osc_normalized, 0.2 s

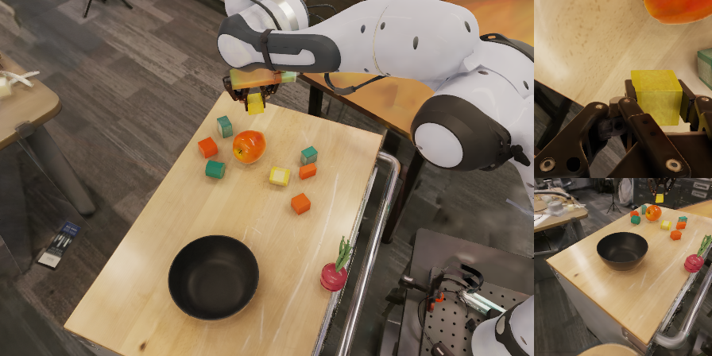R 680 -316 79, -4 -2 -100, 83 55 -4, 39. Camera 371 396 817, 22 -56 -80, -93 -36 0

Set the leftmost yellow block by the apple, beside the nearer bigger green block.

[-0.003, 0.001, -0.126, -0.008, -0.001, 0.013, 1.00]
